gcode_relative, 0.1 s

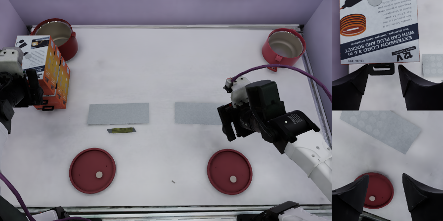R 280 -194 129, 50 25 -83, 43 -90 -1, 62. L 385 410 169, 79 2 -61, 1 -100 -3, 57. Camera -2 28 854, 42 -3 -91, -3 -100 2

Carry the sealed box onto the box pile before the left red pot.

T1 G91 G1 X0.0 Y0.0 Z0.0 A0.0 B0.0 C0.0 S62.0
T2 G91 G1 X-2.9 Y-0.2 Z2.5 A-0.1 B-0.3 C0.0 S67.1
